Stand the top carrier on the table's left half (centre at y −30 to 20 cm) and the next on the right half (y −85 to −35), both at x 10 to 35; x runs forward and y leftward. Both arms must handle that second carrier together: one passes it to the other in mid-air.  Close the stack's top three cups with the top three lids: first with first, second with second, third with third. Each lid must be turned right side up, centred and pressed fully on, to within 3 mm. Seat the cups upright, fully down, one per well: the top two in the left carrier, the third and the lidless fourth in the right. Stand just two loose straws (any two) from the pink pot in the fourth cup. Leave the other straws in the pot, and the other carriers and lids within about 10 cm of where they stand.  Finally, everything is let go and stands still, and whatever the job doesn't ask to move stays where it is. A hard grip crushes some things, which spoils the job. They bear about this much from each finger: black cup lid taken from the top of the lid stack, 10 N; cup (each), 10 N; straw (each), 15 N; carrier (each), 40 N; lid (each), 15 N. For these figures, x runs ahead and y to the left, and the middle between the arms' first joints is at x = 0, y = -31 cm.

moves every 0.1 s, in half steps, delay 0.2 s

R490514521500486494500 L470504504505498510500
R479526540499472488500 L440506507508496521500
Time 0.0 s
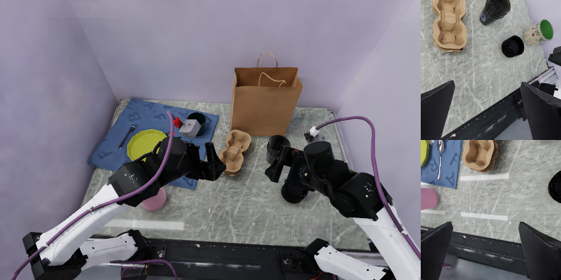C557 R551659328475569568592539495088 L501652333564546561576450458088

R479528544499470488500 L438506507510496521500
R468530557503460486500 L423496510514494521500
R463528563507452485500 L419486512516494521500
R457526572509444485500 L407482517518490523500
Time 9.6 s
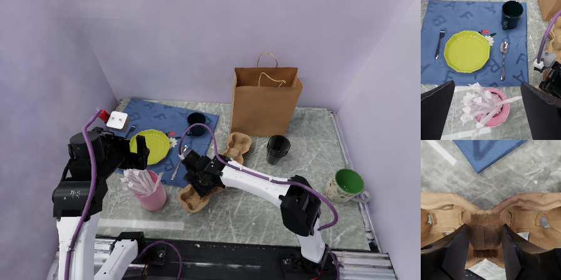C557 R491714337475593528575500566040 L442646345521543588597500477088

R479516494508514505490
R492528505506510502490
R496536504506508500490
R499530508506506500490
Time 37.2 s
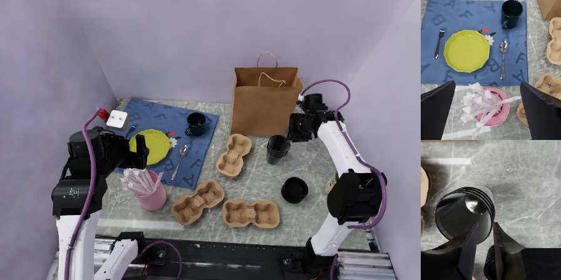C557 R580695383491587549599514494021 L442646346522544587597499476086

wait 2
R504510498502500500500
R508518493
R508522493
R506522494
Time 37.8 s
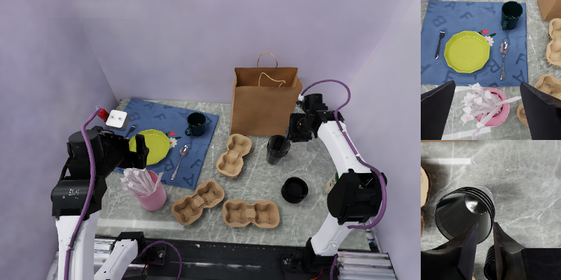C557 R580695383491587549599514494021 L442645346522543587597499476086

R502514500
R498508502508498501500
R498510500506498502500
R498512496
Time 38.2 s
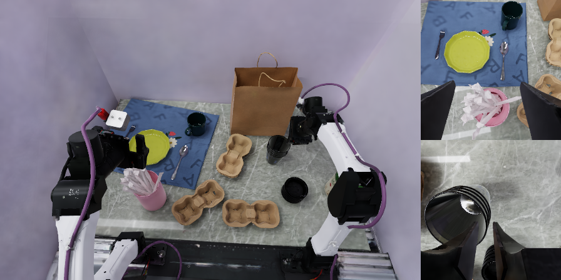C557 R581698382491588548599514493021 L442645346522543587597499476086

R498504498
hold
R496494500506498502500
R496494500506498502500
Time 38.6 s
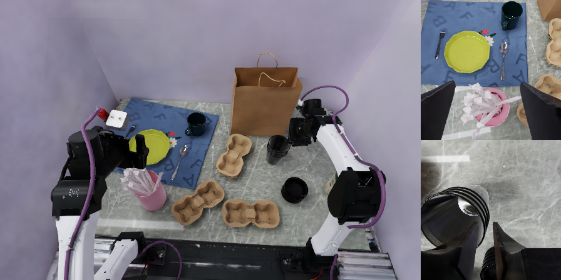C557 R581701382491588547599514492021 L442645345522543587597499476086

R496494498506498502500
R496494498
R498490498
R498484502
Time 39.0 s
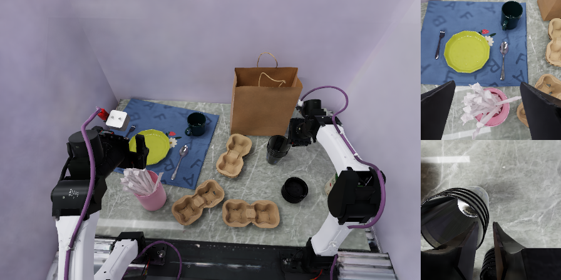C557 R581702381491588547599514492021 L442645345522544587597499476086

R498486502504498500484
R498494500502498500484
R500502500500500498490
hold
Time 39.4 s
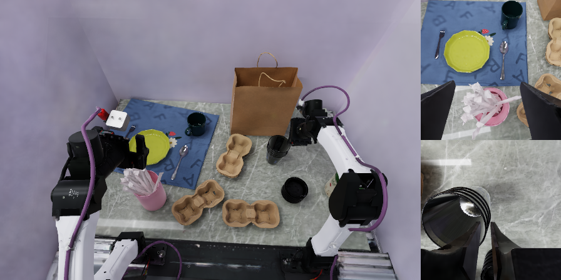C557 R581700382491586550599515493004 L442645345522544587597499476086

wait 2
R500496494496500500500
R499488490
R499480488494500498500
R499472486492500499500
R499456486492500499500
R501446488494500498500
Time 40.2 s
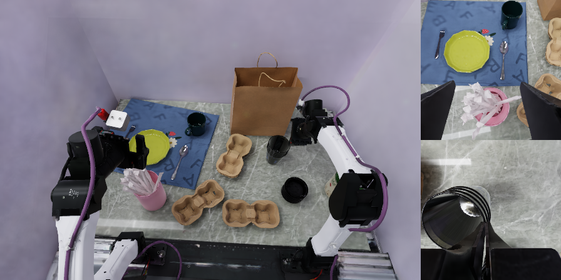C557 R581699381491587549599515493004 L442645345522544587597499476086

R501444482490500499500
R500446476486500499500
R500436478486500499500
R501432484488502499500
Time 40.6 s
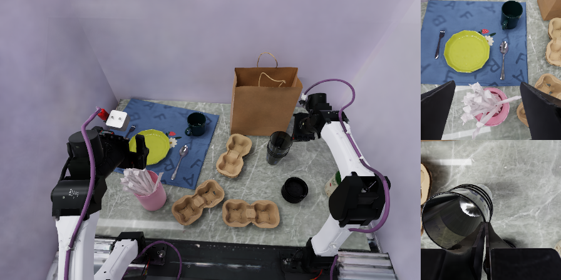C557 R581690381491586550599514493004 L442645345522544587597499476086

R491432493492502501500
R482438497494502500500
R460468479492500501500
R439494463488498499500
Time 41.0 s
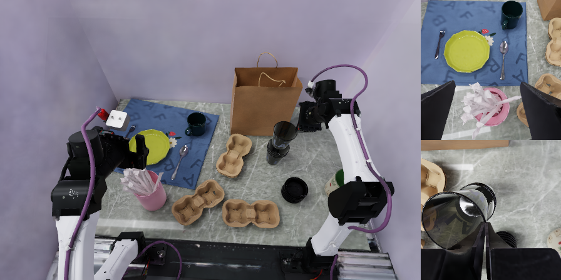C557 R581675382491584554599515494004 L442645345522544587597499476086

R422518446484498499500
R419516438488498499500
R425506436492502501500
R429500441496504500500
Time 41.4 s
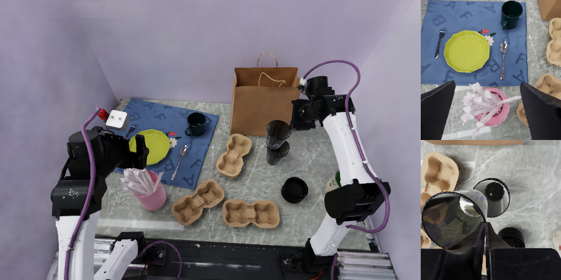C557 R572673379488585552599515499003 L442645345522544587597499476086

R430500449498504500500
R428508454
R428514457500504500500
R429514459
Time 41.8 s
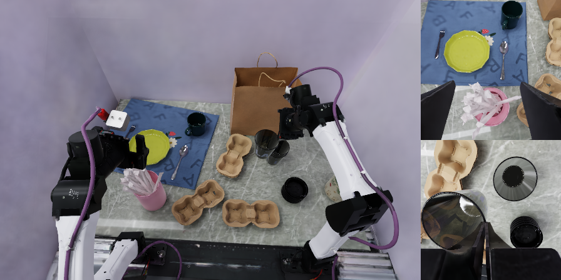C557 R558673368485586549599515504003 L442645345522544587597499476086

R431512461502506500500
R429508463502506500500
R429510463502506500500
R431514461502506500500
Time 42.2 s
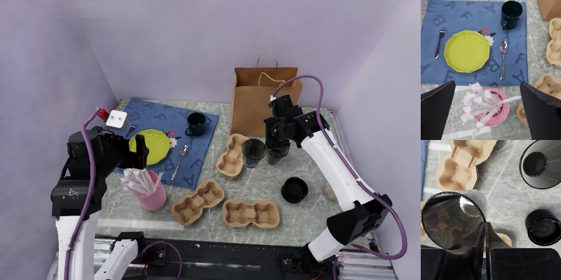C557 R547675361484586548599515507003 L442645345522544587597499476086

R431516459502506500500
R431514459502506500500
R431510461504506500500
R431512463504506500500
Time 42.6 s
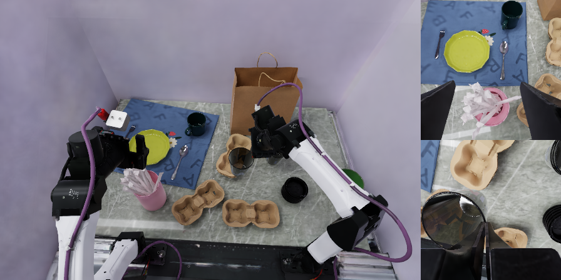C557 R535677354482587547598514510003 L442645345522544587597499476086

R433514463502506500500
R431518463502506498500
R431520463500508498500
R429526465500506496500
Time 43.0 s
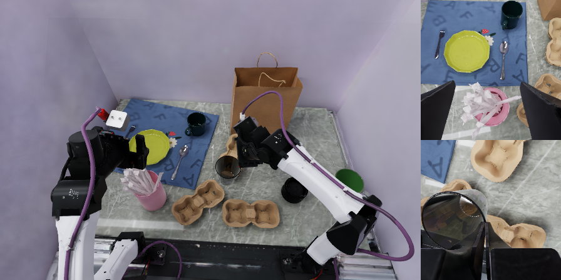C557 R523678346479586547598515515003 L442645345522544587597499476086

R425530468500506496500
R423530470500506494500
R422524472502506496500
R420518472504506498500
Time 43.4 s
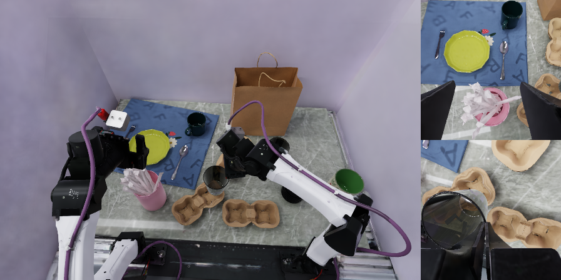C557 R512681338478587545597515518003 L442645345522544587597499476086

R421516470504506498500
R419518470504506498500
R443514484504508498500
R451522488502506498500
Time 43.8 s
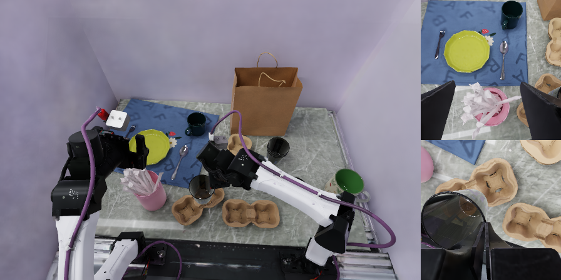C557 R500683331476586545596516522003 L442645345522544587597499476086

R459524491504508496500
R455524489504506498500
R459520493504506498500
R469526494504506498500
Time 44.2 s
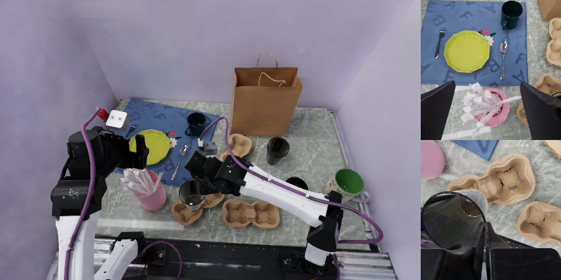C557 R492685327475586544596516523003 L442645345522544587597499476086

R476526504504508498500
R480530504504508496500
R482536501504506494500
R486542499501506492500
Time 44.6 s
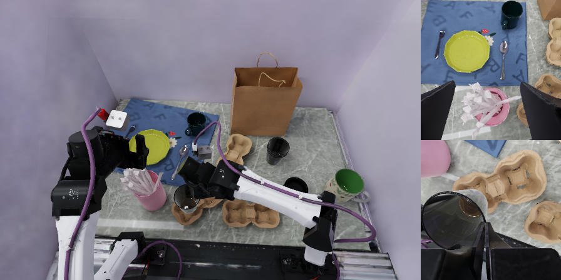C557 R489686325474586544596517524003 L442645345522544587597499476086

R488544501501506492500
R490546501501508492500
R492548499501508490500
R494542500501508490500
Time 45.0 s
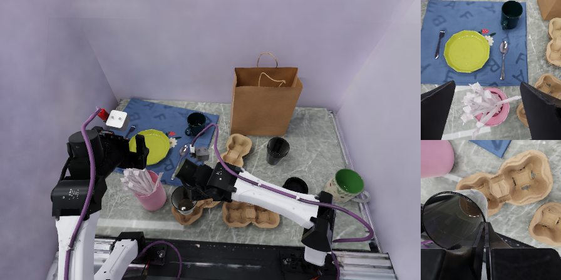C557 R487688324473586544595518524003 L442645345522544587597499476086

R496536502501506490500
R498532504501506492500
R498530506503506492500
R500530506503508492500
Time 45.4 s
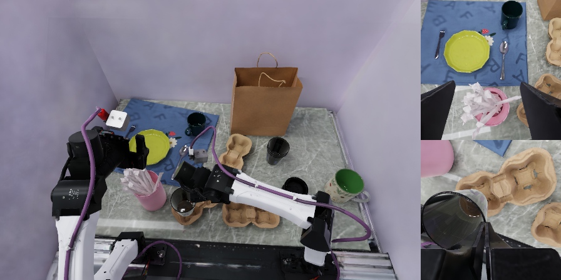C557 R486690324473586544595517524003 L442645345522544587597499476086

R500530504501506490500
R500526504501506492500
R502520502502504494500
R502506500
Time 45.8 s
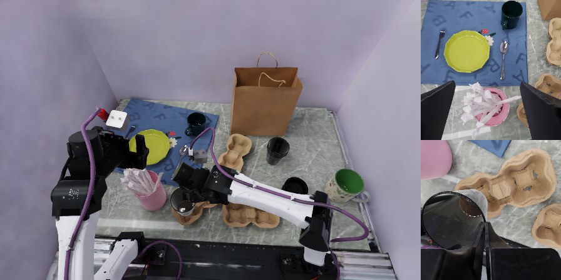C557 R485692324475586545596516523003 L442645345522544587597499476086

R504498500
R502496500
R502496500
R502496500
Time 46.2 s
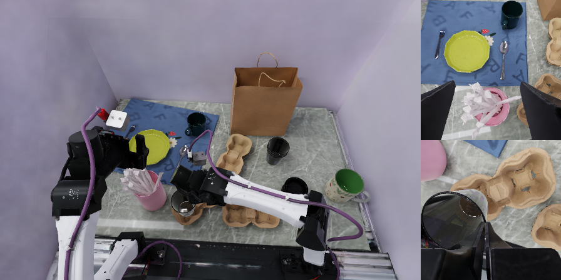C557 R485694324478586546597513521003 L442645345522544587597499476086

R500496500
R500496500
R500494500
R500494500
R500494500
R494508500
R488522503502500506500
R490534503
R492540501
R494528500500500504500
R494520500500500504500
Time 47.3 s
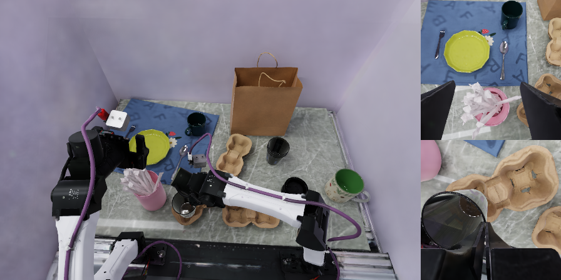C557 R486701324480587545597511521003 L442645345522544587597499476086

R494508500
R494502498
R494496498
R494494498
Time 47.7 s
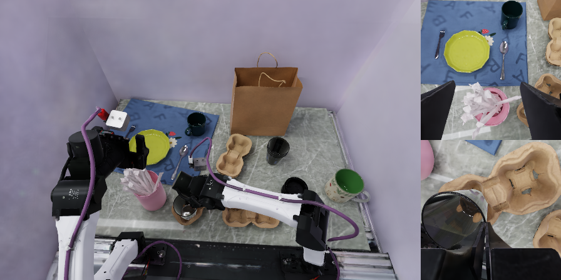C557 R486704324480587545597511521003 L442645345522544587597499476086

R496494498
R496494498
R496496498
R498496498
